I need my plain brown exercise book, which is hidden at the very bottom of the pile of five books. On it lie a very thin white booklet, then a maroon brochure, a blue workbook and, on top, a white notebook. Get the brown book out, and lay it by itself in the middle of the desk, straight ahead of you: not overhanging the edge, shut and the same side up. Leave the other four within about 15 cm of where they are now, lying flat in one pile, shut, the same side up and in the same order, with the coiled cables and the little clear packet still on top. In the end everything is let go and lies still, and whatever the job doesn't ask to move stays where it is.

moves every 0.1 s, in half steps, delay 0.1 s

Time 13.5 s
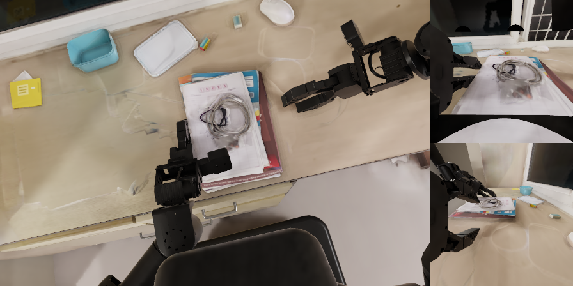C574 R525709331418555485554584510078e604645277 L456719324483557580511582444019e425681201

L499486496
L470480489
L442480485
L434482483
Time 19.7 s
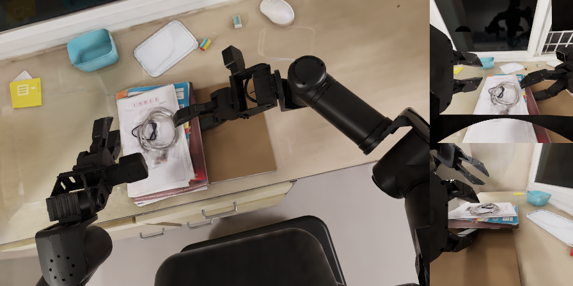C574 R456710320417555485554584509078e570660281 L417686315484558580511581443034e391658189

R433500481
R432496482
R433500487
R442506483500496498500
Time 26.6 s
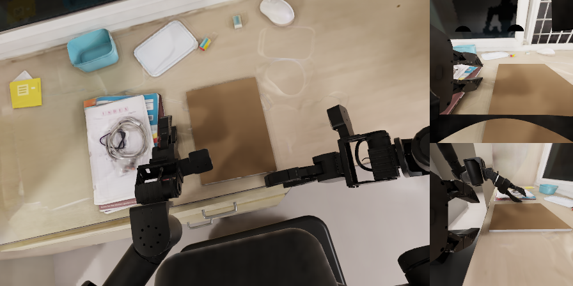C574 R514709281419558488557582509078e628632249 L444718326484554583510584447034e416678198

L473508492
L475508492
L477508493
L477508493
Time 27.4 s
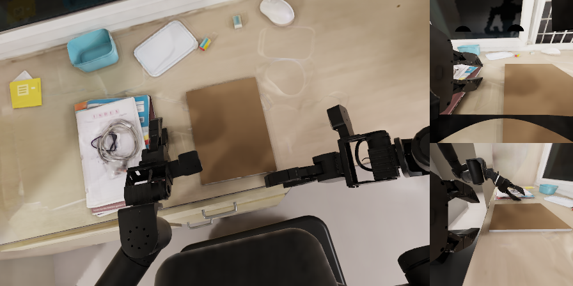C574 R514709281419558488557582509078e628632249 L438718325484554583510584447034e413676196

L491508496
L491508496
L493508496
L495508497
L495508497
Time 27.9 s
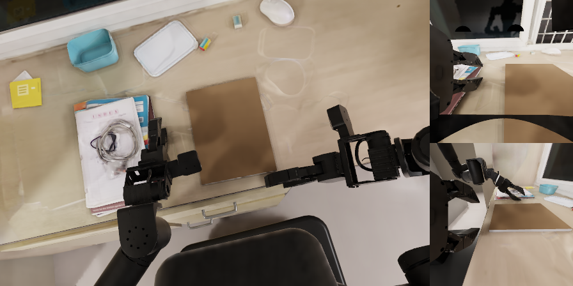C574 R514709281419558488557582509078e628633249 L438718325484554583510584447034e413676195

L495508497
L495508497
L495508497
L495508497
L495508497
L495508497
L495508497
L481506494498496500500
L467502490
R470502495 L448502486
R441506491 L438504486
R445498489499498504500 L455504490
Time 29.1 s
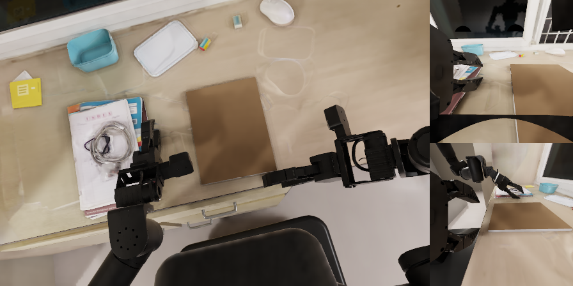C574 R509711280420559488558581509078e626637248 L430718323483554582511584447034e409673193

R446498492 L455504490
R438506492500498500500 L449504488498498500500
R447500490 L451504489
R446500492 L459504489
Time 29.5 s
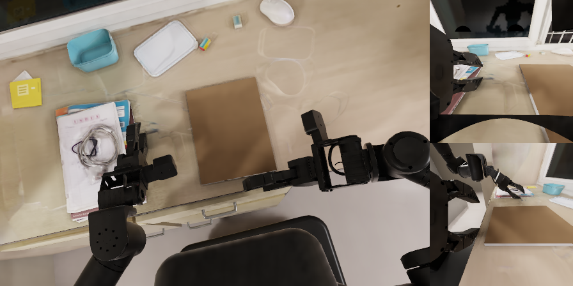C574 R500711279420558487557581509078e620647248 L422718322482555582511584447034e404670190

R436506492500498502500 L459502489500498500500
R447500488 L463504490
R450504493 L475504492
R438512494500498500500 L481504494
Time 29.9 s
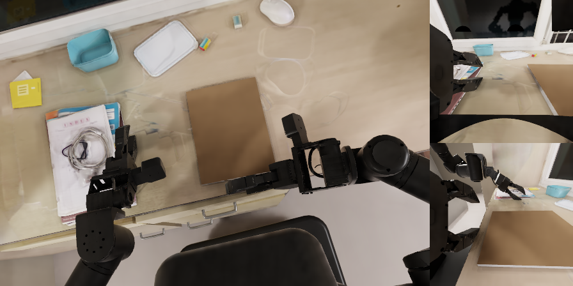C574 R490712277419557486557582510078e613656249 L415718320481554582512584447034e401667188

R447510508 L491492496
R473510529 L506480499
R492508543500498498500 L513450499
R493502539 L515426497
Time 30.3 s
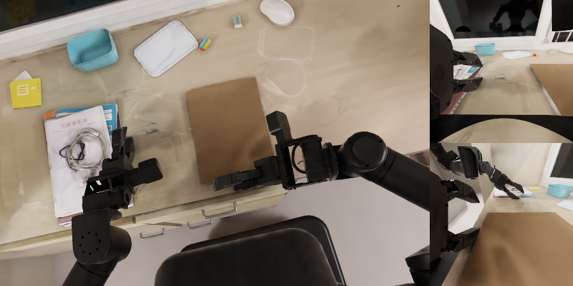C574 R482715281420558485557582510078e605661253 L414715318480556580512583445034e399666187

R494498537500496500500 L513428499
R493500548 L512432492502500498513
R493500560502496500500e466504541 L509428486502500498513
R493498560502496500500 L509430488504502501510
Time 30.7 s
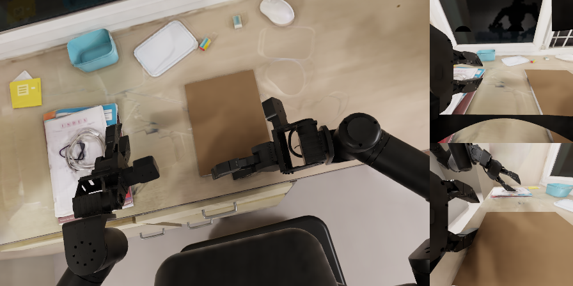C574 R481715290420558482557582512078e601662259 L415701316480556581513583446044e396663187

R493496548 L506432483502502500533
R494496536500498500500 L505428479502502498530
R495498523500496500500 L502426480504500501523
R503476507 L502420472502500500540
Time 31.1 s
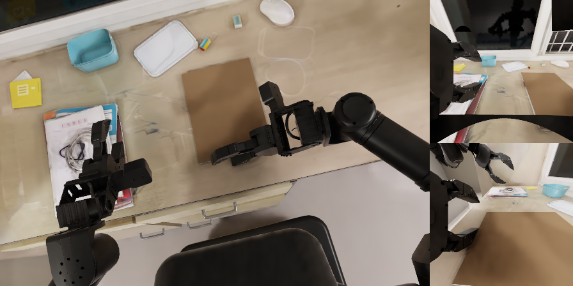C574 R481715297421558481556582513078e598661264 L415690312480556581512583446071e392658185

R511456488 L504406464502502498534
R525444487500500502506 L503434478504502499526
R537442492500500500506 L505474495504502501511
R533456499502500498505 L504496501
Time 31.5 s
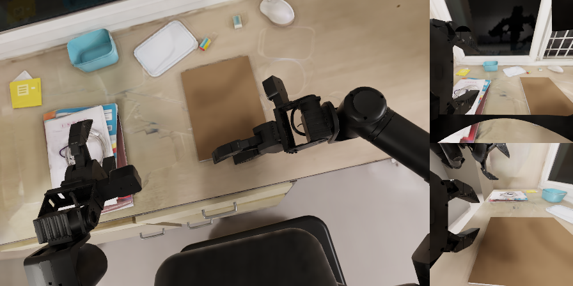C574 R485704295420557481556582513081e602658264 L415678307480555581512583446108e389653183

R531454497502500500514 L504494501e509510498
R538448496500500500513 L503494503e511512496
R541448501500500500510 L503496503
R528466502 L502496502
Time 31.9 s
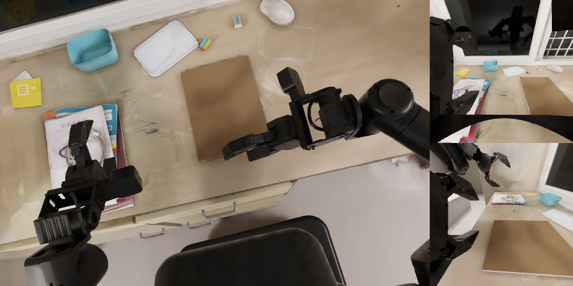C574 R491695295420557481555582513093e609652264 L416678307481555581512584446108e389654183

R522474501500500498513
R521472497500500498512
R520474501502500500510
R516480500500500500505e512490494
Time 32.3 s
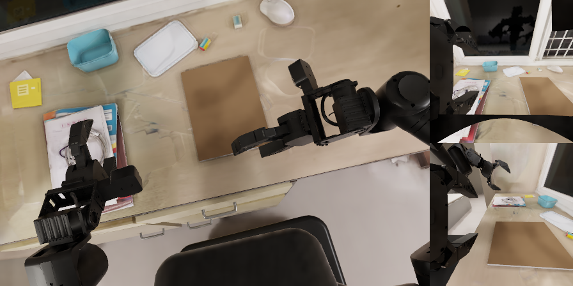C574 R496689295420557481556582513104e613647263 L416677307481555581512584447108e390654183

R513484499
R511486498 Le512510494
R511488498 Le512512494
R509488498
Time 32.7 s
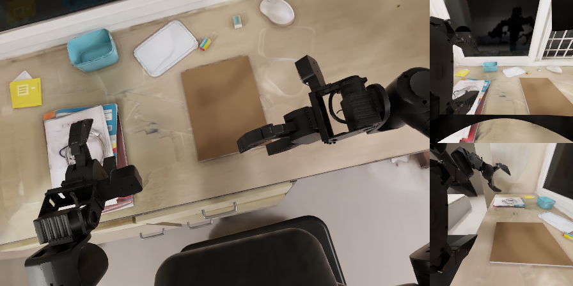C574 R498686295420557481556582513108e615645263 L416677307481554582512584447108e390655182

R508488500
R510488500
R506494499
hold
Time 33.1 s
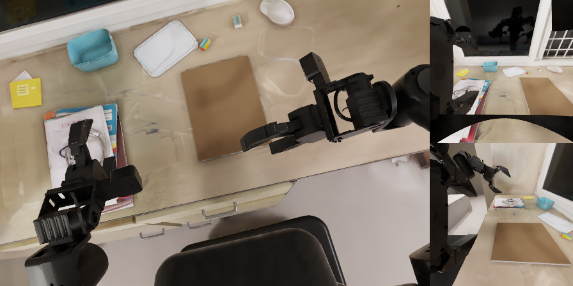C574 R500683295420557481556582513108e617643262 L416677307481555582512584447108e391655182

hold
hold
hold
hold
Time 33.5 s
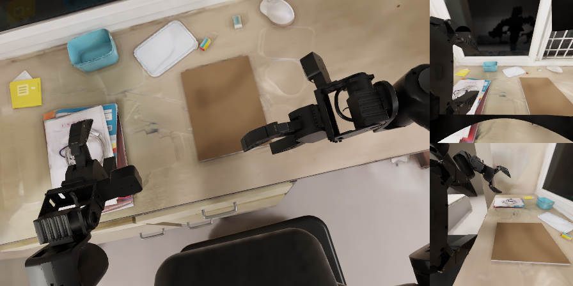C574 R500683295420557481556582513108e617643262 L416677307481555582512584447108e391656182

hold
hold
hold
hold
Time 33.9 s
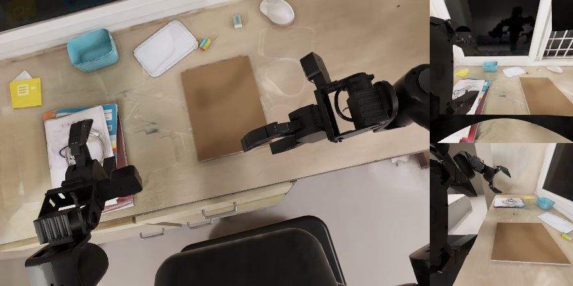C574 R500683295420557481556582513108e617643262 L416677307481555582512584447108e391656182

hold
hold
hold
hold
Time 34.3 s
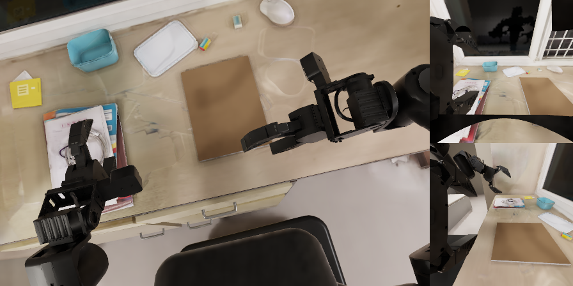C574 R500683295420557481556582513108e617643262 L416677307481555582512584447108e391656182

hold
hold
hold
hold
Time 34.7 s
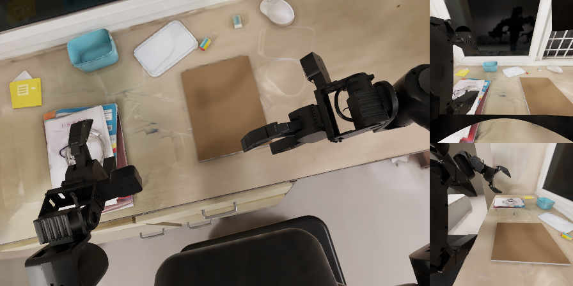C574 R500683295420557481556582513108e617643262 L416677307481555582512584447108e391656182

done
